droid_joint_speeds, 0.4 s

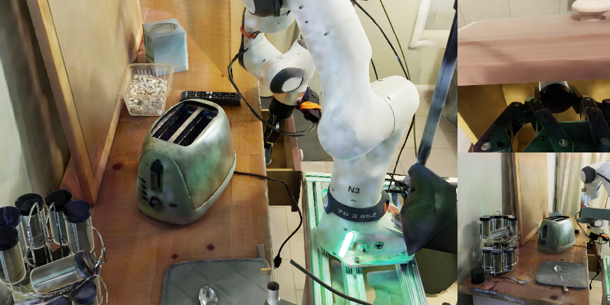R joints -40 39 -26 -129 81 152 -137, 194 -469 -152, 29 -3 -96, -1 100 -3, 45. Camera 213 959 874, 6 -80 -60, -100 -7 0

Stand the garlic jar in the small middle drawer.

[0.00, 0.00, 0.00, 0.00, 0.01, 0.01, -0.02, 0.28]
